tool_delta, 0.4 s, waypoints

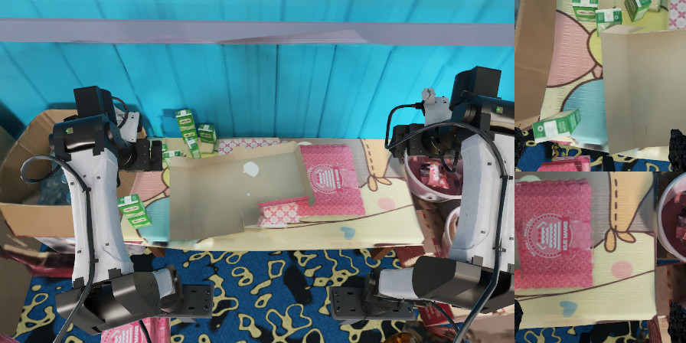R 363 536 421, 2 88 47, 100 0 -3, 94. L -269 572 402, -4 89 45, 100 0 8, 94. Camera 854, 1 83 55, 100 -1 0

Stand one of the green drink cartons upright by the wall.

L435437567516535479486
